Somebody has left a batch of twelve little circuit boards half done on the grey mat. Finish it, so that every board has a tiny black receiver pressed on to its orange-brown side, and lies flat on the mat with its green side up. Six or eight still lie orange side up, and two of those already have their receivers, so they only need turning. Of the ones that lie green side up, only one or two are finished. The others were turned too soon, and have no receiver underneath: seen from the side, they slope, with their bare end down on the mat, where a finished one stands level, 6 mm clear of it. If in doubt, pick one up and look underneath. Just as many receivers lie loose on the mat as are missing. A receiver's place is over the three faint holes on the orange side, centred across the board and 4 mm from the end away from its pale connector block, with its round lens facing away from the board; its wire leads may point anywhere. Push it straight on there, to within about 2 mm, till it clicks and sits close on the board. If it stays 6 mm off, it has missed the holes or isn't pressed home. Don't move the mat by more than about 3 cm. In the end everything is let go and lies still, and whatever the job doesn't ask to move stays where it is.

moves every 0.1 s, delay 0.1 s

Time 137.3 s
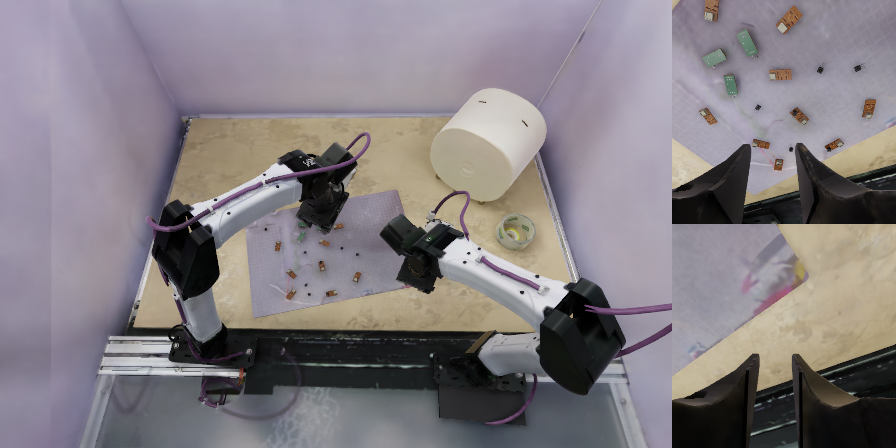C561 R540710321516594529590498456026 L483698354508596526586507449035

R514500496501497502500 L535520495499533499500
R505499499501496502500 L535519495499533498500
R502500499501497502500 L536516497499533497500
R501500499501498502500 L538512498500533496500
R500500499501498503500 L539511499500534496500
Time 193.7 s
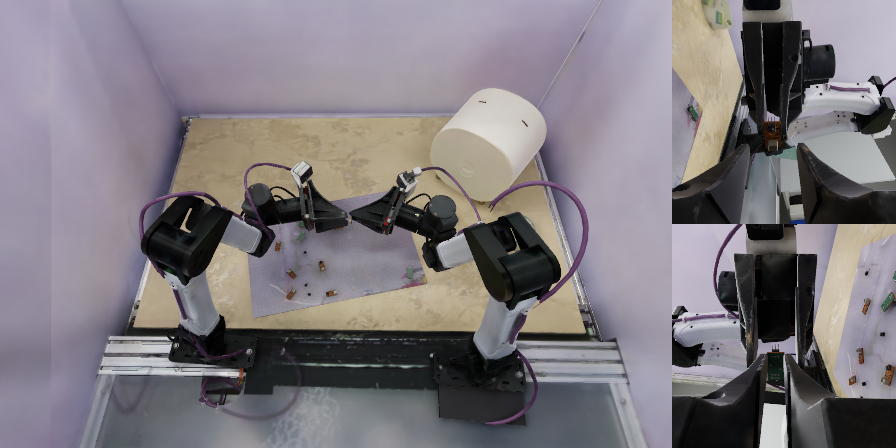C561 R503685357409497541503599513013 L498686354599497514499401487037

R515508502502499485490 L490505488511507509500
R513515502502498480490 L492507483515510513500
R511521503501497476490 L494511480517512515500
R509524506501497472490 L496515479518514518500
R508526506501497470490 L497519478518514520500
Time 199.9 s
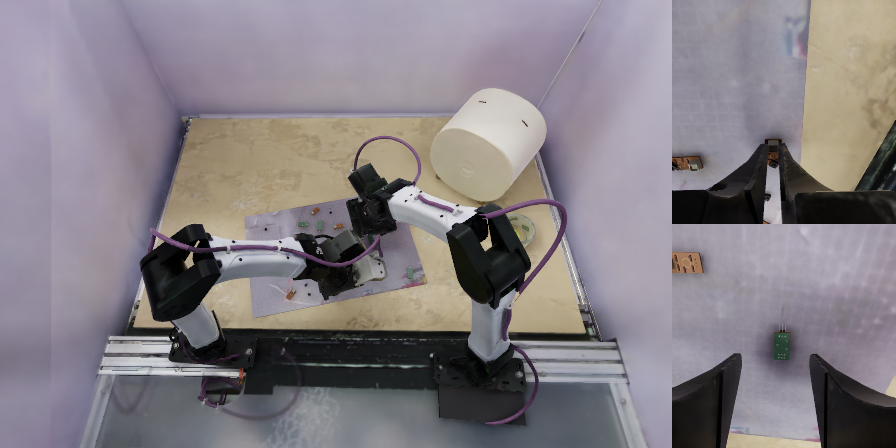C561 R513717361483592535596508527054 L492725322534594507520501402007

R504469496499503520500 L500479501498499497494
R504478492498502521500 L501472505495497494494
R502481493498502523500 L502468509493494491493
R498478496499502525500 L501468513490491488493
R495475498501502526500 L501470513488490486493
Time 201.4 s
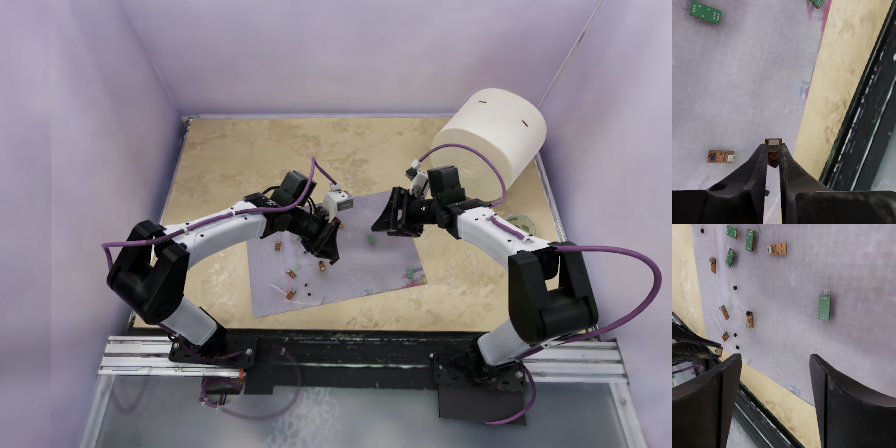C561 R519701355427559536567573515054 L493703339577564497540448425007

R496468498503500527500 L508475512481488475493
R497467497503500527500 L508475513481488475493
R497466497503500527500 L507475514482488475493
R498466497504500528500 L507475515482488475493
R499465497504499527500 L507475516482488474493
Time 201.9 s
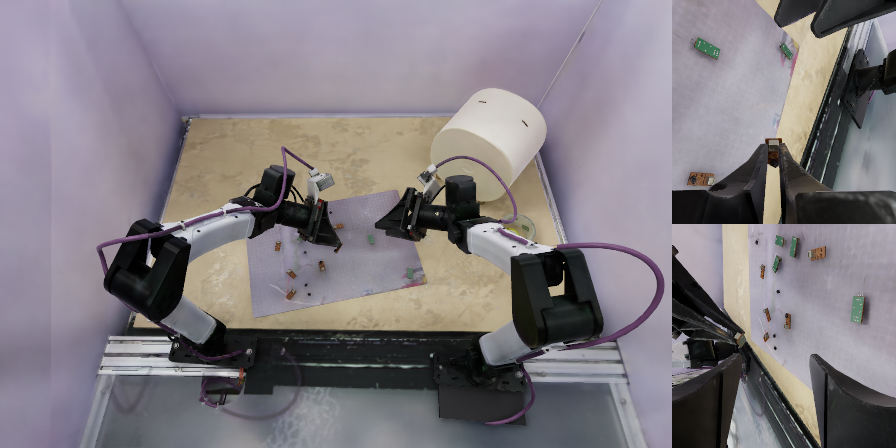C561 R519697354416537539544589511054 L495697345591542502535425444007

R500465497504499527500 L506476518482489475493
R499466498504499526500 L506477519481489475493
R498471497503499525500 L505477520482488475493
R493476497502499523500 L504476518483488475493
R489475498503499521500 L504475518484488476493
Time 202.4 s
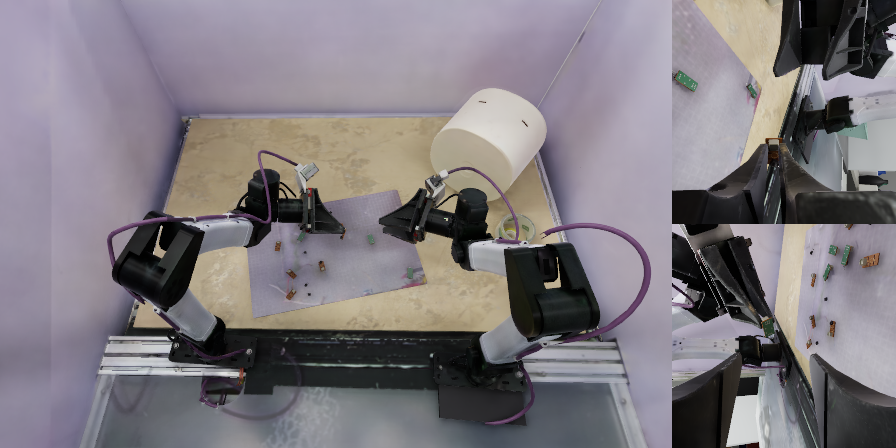C561 R519691353410513541518598510054 L497692351598518511521408467007

R484475499504500517500 L504475518486489478493
R479476499504500514500 L503476518488488480493
R476481500504500510500 L503480516490489483493
R477487503503502508500 L503485513491490486493
R481492506501503505500 L503490510493493490493
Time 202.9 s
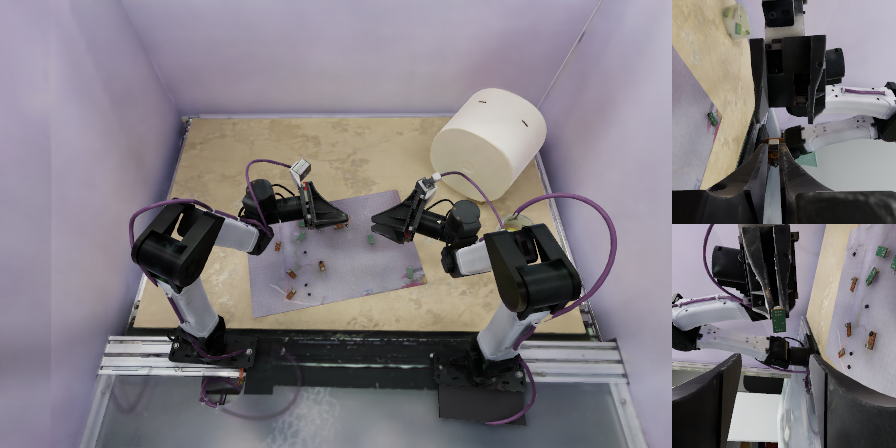C561 R511686351408498539504599513054 L499685356598500520504402481007

R484493508501504504500 L503494508495494493493
R487492510502504503500 L502498505496496496493
R488492511502504503500 L502501503497497497493
R489493511502503502500 L501503503497497498493
R489492511502503502500 L501504503497497499493
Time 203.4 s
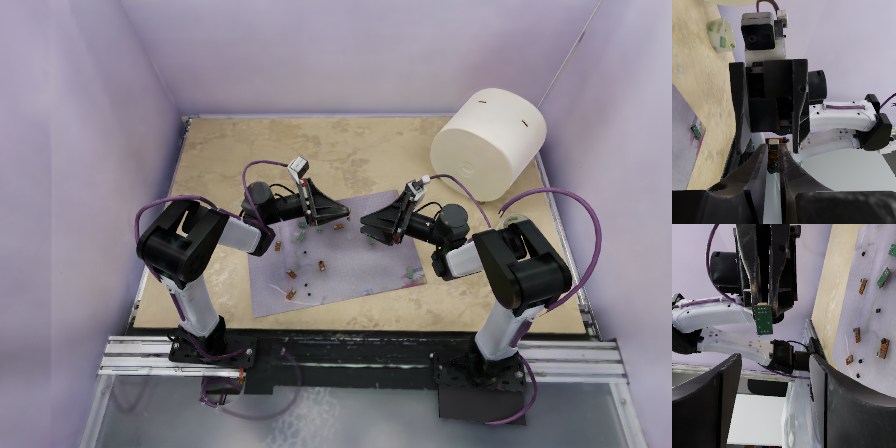C561 R506686351408498540503599512054 L499682357597495523499401483007

R492493510502503502500 L501505502496498499493
R492494510502503502500 L501506501497498500493
R491496510501502502500 L501505501
R491495510 L500502501
R491494510502502502500
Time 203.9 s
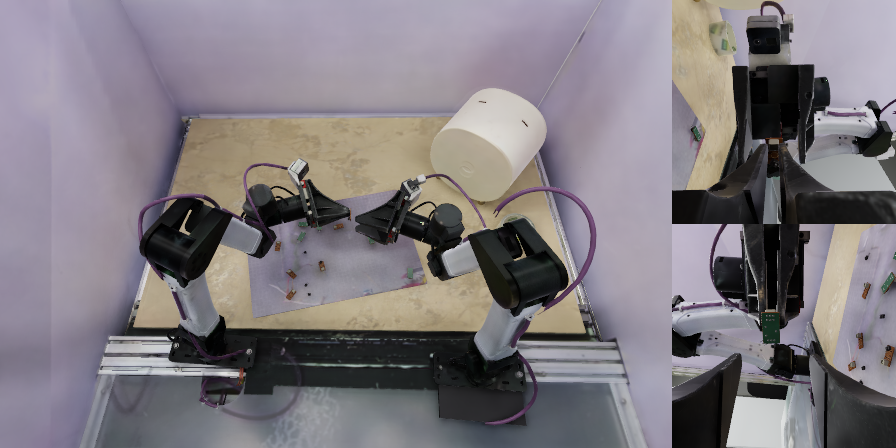C561 R503686352408497540502599513054 L500684358597495525499401486007

R493493509502502502500
R494494509502502501500
R496495509
R497495508
R497496508
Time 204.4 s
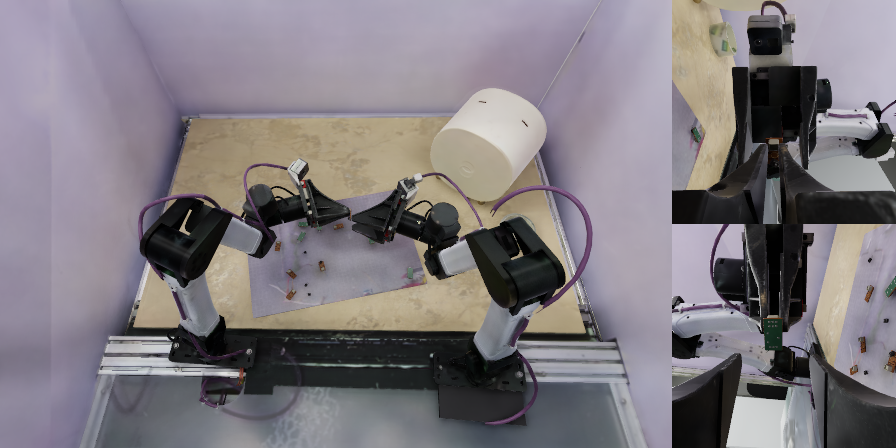C561 R502686352408496540502599513054 L500684358597495525499401486007

R497496507
R497497507
R499500505
R500502502
hold
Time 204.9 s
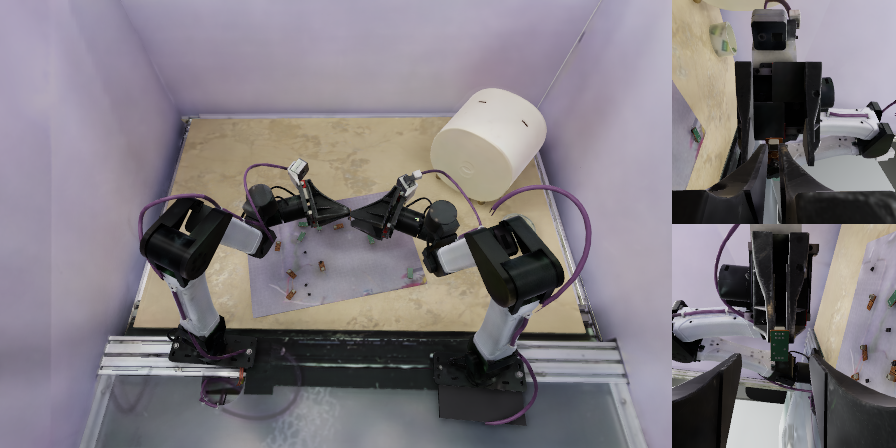C561 R501685354409495541502599515054 L500684358597495525499401486007

hold
hold
hold
R500500499499500500460
R500500499500500500460
R500500499500500500460
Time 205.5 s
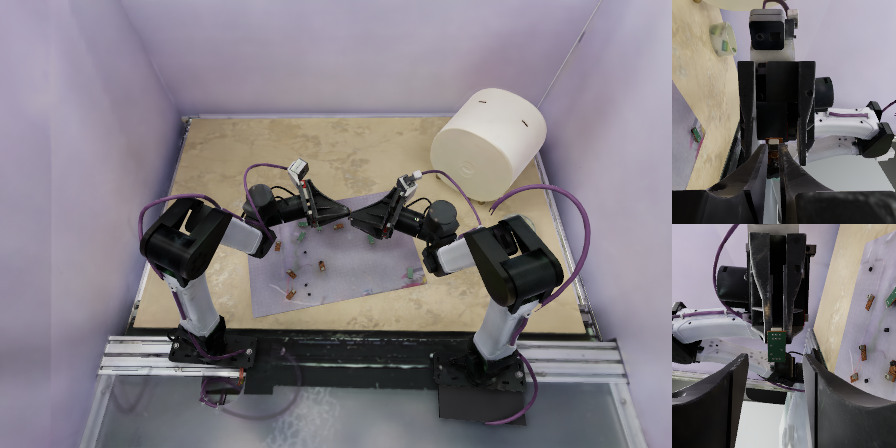C561 R501685354409496541502599514016 L500684358597495525499401486007

R500499499500500501484
R500499499500500501489
R500499499500500501489
R500499499500500501489
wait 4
L500500500500500500521
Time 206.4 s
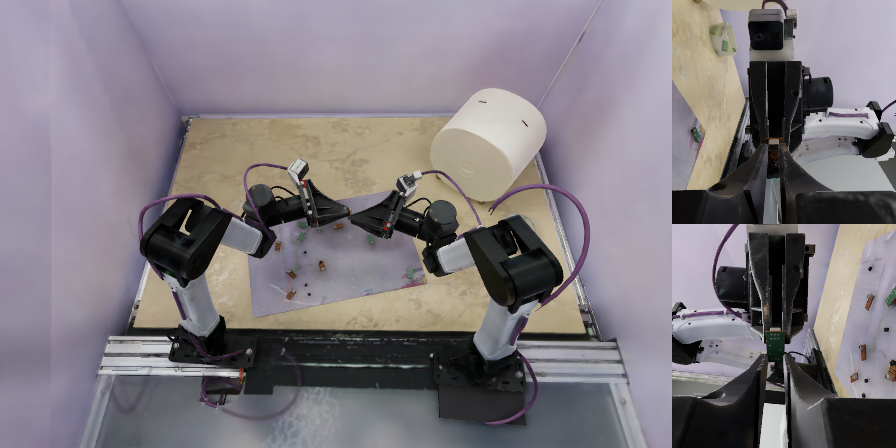C561 R501685354409495541502599514013 L500684358597495526499401486007

L500500500500500500521
L500499500500500500519
hold
R501503500
R501503500
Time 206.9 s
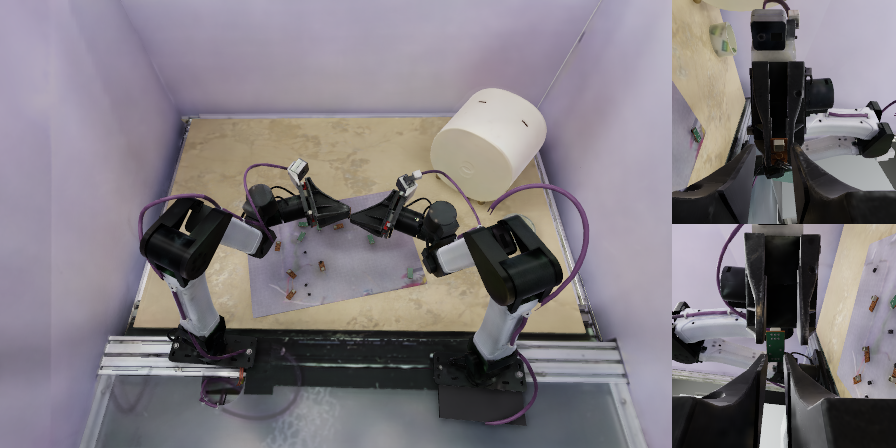C561 R501684354409494541500599515013 L500684358597496526499401486027

R501503500
R501502500
R502502500 L499499500
R504502500500500498490 L496500500500500500511
R506502499 L494500500500500500511
R510504499500499495490 L491502498500500503507
R514504500500499493490 L486504497499499505500
R518506501502499489490 L483508494499498510500
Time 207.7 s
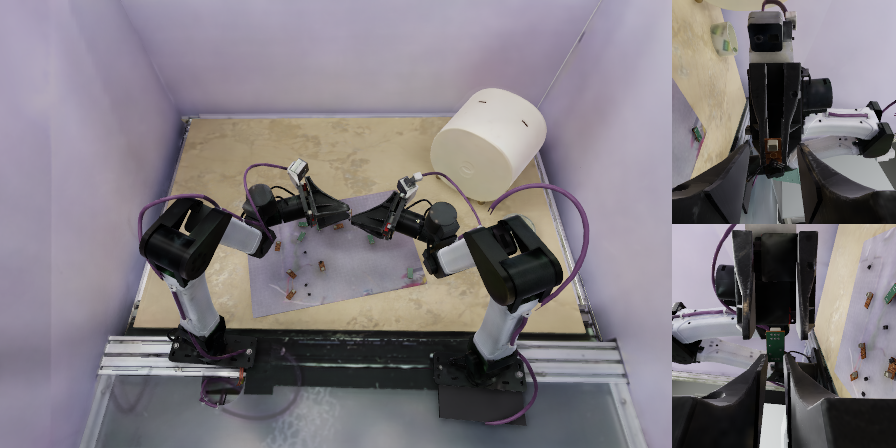C561 R503687354409498542503599512013 L499684358597497526501401486038

R519505499503498486490 L481513491497497514500
R518508497504496480490 L483522488495496519500
R517513498503496476490 L484530487493495524500
R515516499503495473490 L485538486491493528500
R513518501503495471490 L486544485489492531500
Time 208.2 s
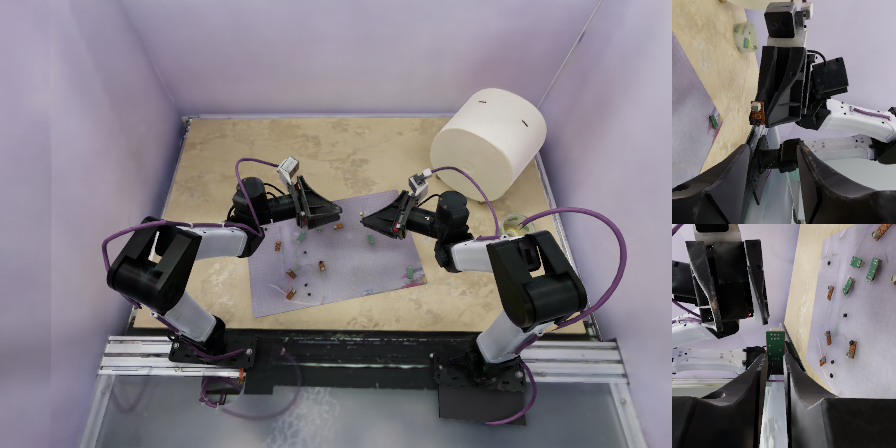C561 R509690355411516542524596515013 L493683356594513531519403484038

R514522501501495470490 L487547484489492532500
R516524500501496468490 L489545484489492532500
R517524500501497468490 L488542486491491532500
R517522498502497468490 L487538488492491532500
R517519498502496468490 L486535488493491533500
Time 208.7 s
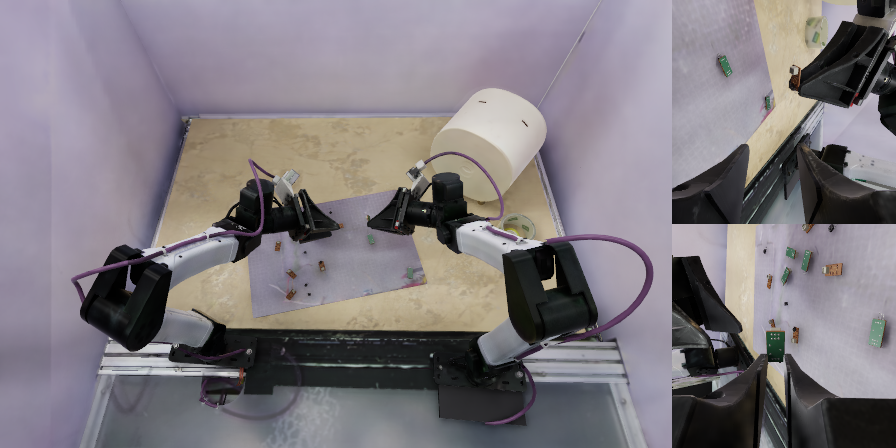C561 R514699357421546540555582516013 L490695349581547536552415495038

R516517498503496468490 L485534489493490533500
R516516499503496468490 L484533489494490532500
R517518500503496468490 L483533488494490532500
R517521500501497468490 L482532489494489532500
R518523502501497467490 L482532490494489532500
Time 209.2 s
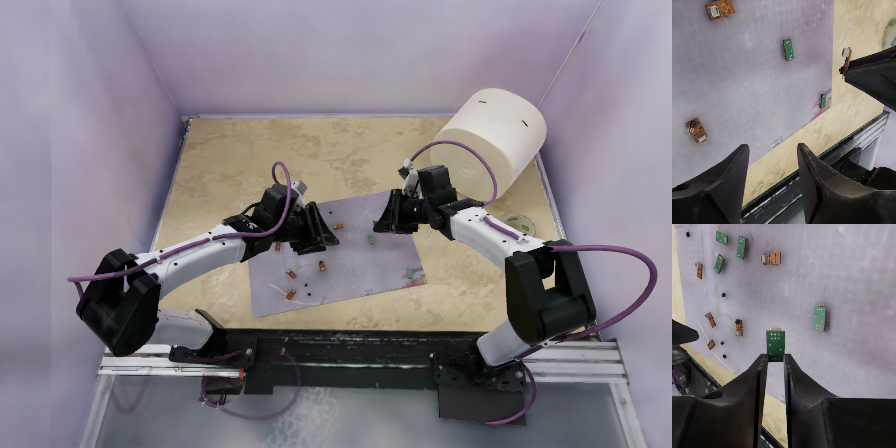C561 R518705357440570539580556521013 L488703344556573539578438503038

R517524501500498468490 L482535491493489532500
R517523501501498469490 L481538491493487532500
R516521502501498471490 L481537491493487531500
R515519502501498472490 L482534492494487530500
R512517503501498475490 L482532495494488527500
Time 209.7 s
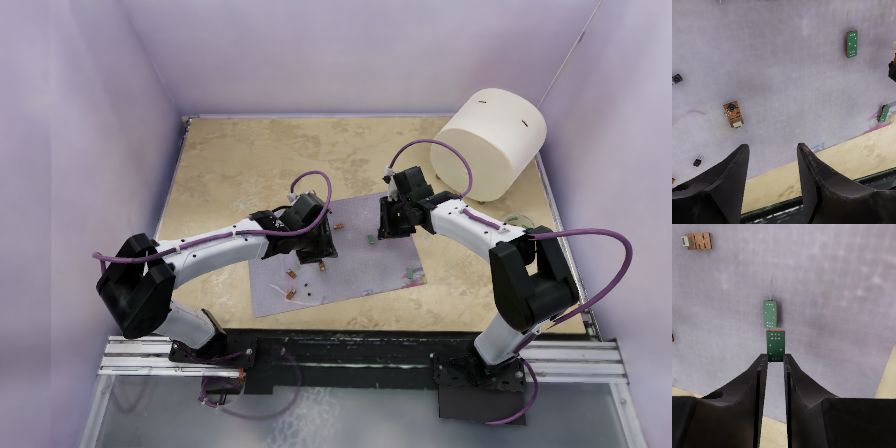C561 R521716357466587537594526524013 L486712340527589538594468510038

R510515502501499477490 L483530497495488525500
R509508502501499483490 L483523497496490519500
R508506502501500486490 L485521497497492517500
R506503502500500489490 L486518497498493515500
R504502503500500491490 L489517498498494513500
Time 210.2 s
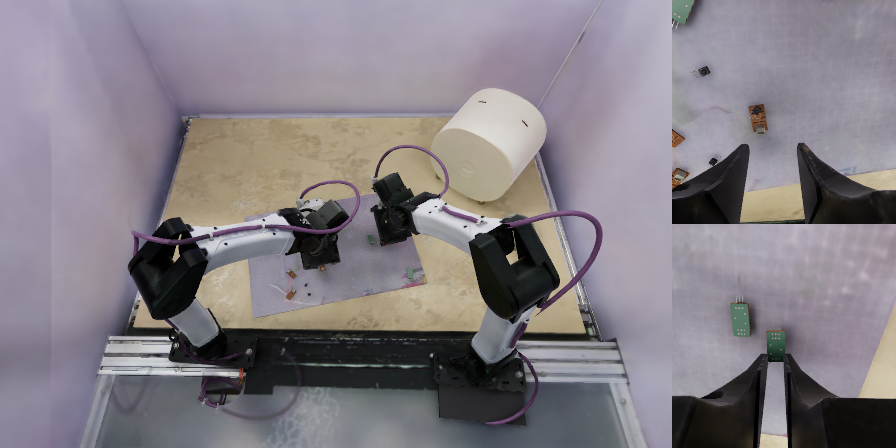C561 R523722356484592536597507525013 L484718340506593536598487517038

R502502501499499492490 L490518498498494512500
R502502501499499493490 L489517497497494511500
R502500501499499495490 L490514498498495509500
R502499501500499496490 L491513498498495508500
R502499501499500497490 L491513498499496507500
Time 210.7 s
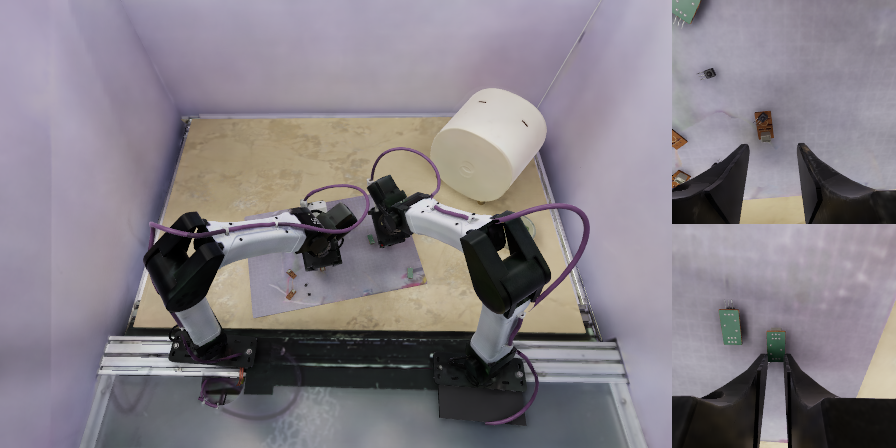C561 R523724356489593536597502526013 L483721340499594534598494519038

R501499502499500497490 L493513499499496507500
R501500502 L494512499499496506500
R501500502 L494511499499496505500
R501499503 L495509500500497505500
R501500502 L495509500500497505500
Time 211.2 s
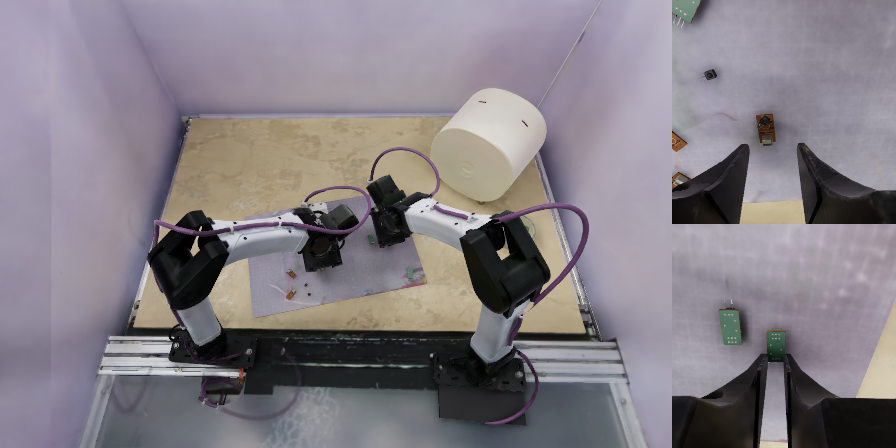C561 R523724356489593535597501526013 L483722339497594534598496520038

R501499503 L495509500500497504500
R501500502 L495508500500497504500
R501500502 L494509500500497504500
R501500502 L495508500500497504500
R501500502 L495508500500497504500
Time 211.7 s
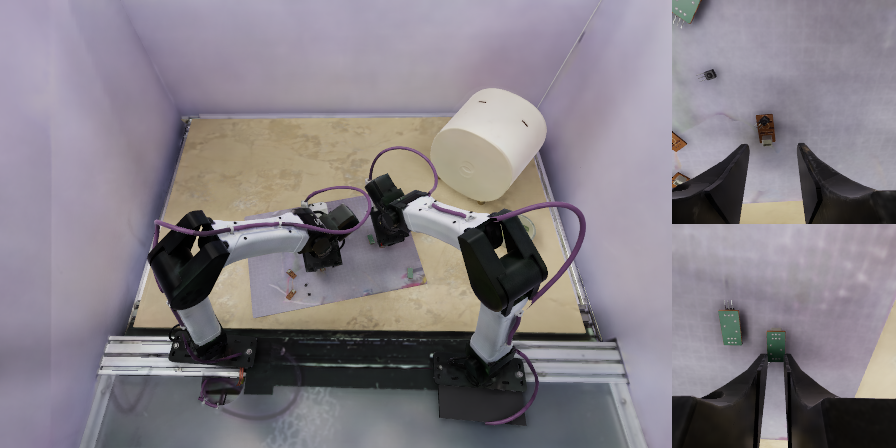C561 R523724356491594534597500526013 L483722340497594534598496520038

R501499502 L495508499500497504500
L496506499500498503500
L497502499
L497500499
L498500499
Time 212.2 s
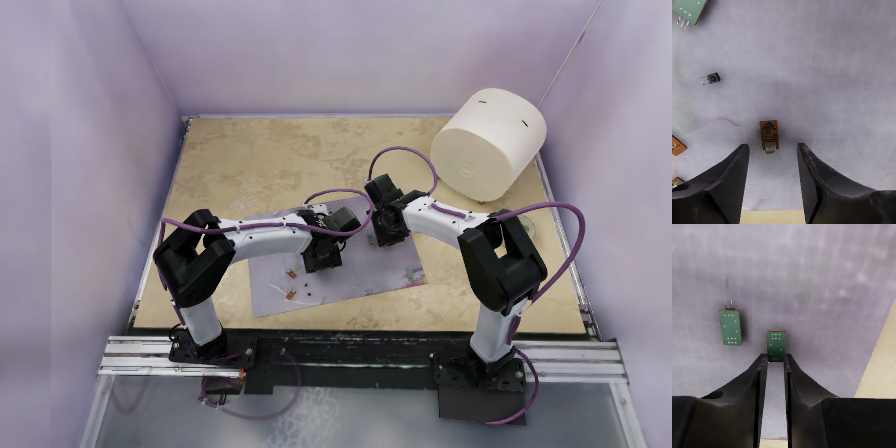C561 R523724356491594534596500526013 L483724340494594534598498522038

L498500499
L498500499
R499500501501500500515 L499500499499500501462
R499500501501500500515 L499500499499500500462
R499500501501500500513 L500500500499500500476
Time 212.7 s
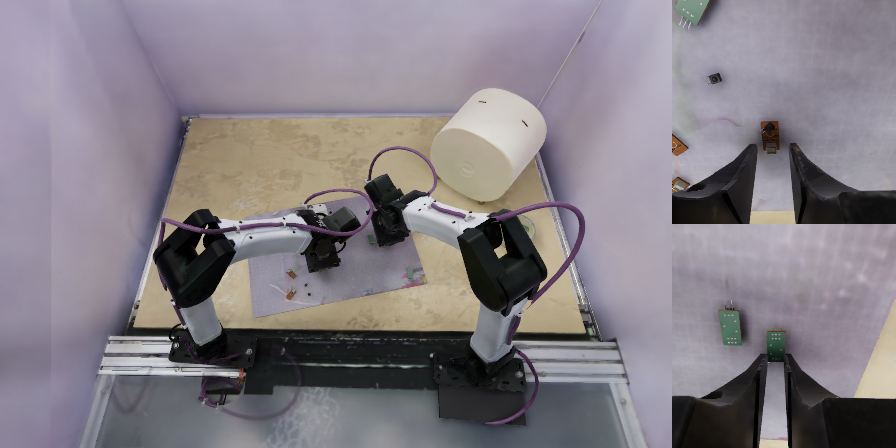C561 R524725357492593535597498526025 L482724340493594534597499522007

R499498500 L501500500500500500493
R498497499 L501500500500500500493
R498497499 L501500501500500500493
R498497499
R499497499 L501499501
R499496499
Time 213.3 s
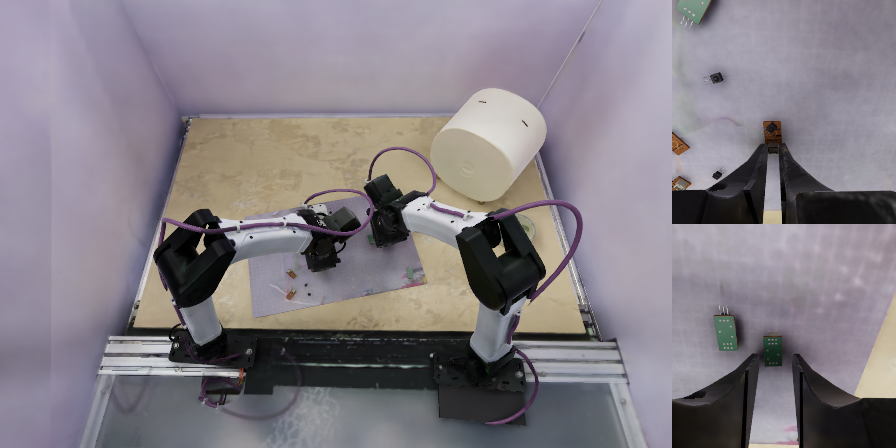C561 R524725357493593535597498526026 L482724340493594534598499522007

R498493499 L500495500
R498489499 L500493500
R498483499500499502528 L501487500500500497493
R499476499500500503528 L501481501501501495493
R499469498500500505520 L502475502501502491493
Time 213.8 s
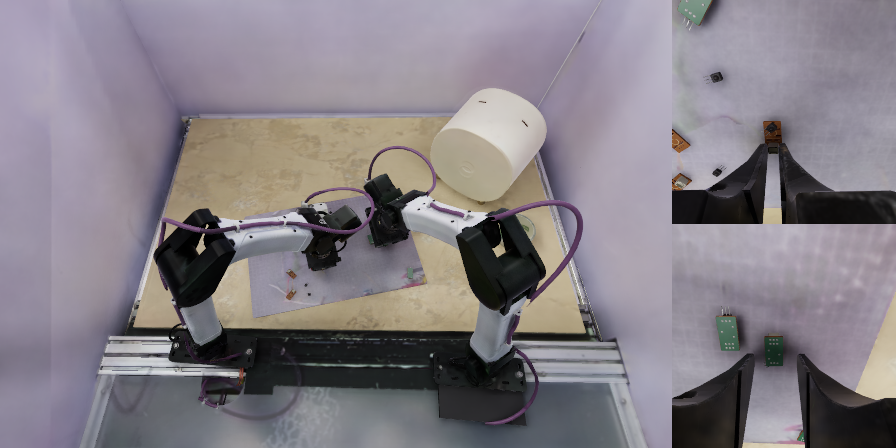C561 R523724357492593535597499526053 L482723340492594534598500522007

R498465497499500508500 L505468502502503487493
R498465496499500512500 L507464504503505481493
R499467496498501515500 L506466506504506478493
R498471495497502520500 L507472505504508474493
R496474494496502523500 L509477506504510472493
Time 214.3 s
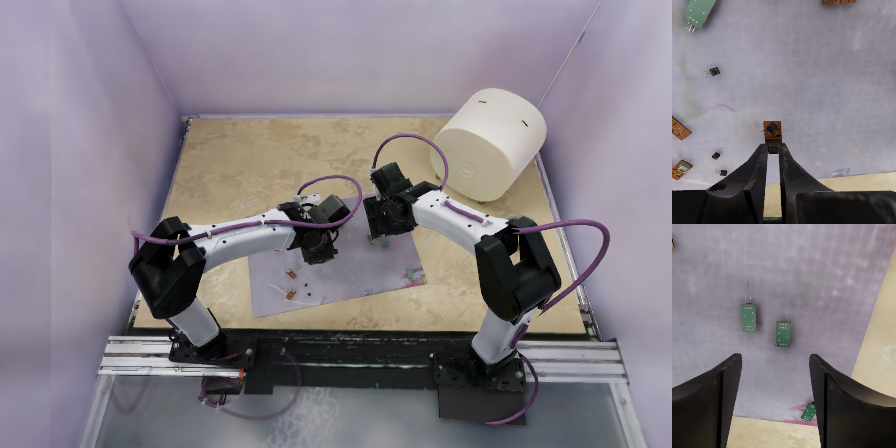C561 R522712359480590538596511526054 L483713341510592537596482521007

R493478492495501527500 L513478507505511470493
R491481491495501529500 L517476508506512468493
R489483491495501531500 L520473509507512467493
R486480493496501533500 L521471509508513466493
R485477494497501534500 L522469510509513465493
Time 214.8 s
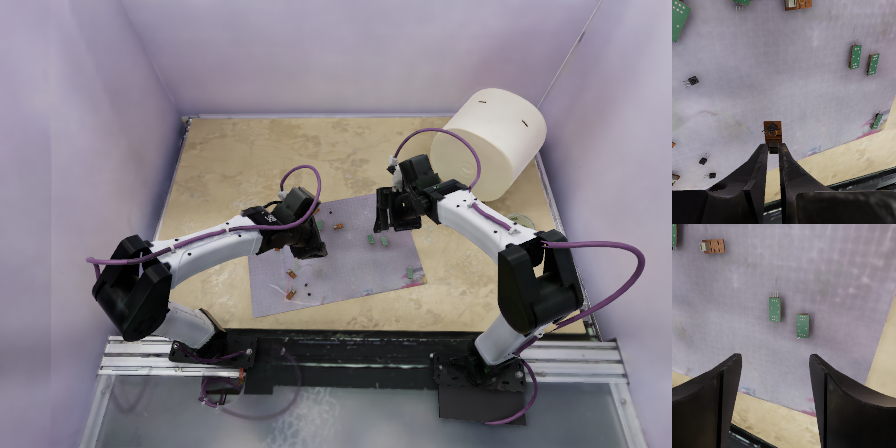C561 R522706358455582536589540522054 L484708344539584537587453515007

R484475495498501535500 L522468509510513465493
R483473496498501535500 L522466509511513465493
R483472497499500535500 L522463508512513464493
R483471497499500535500 L522460508513513463493
R484470497499500535500 L521458508513513463493
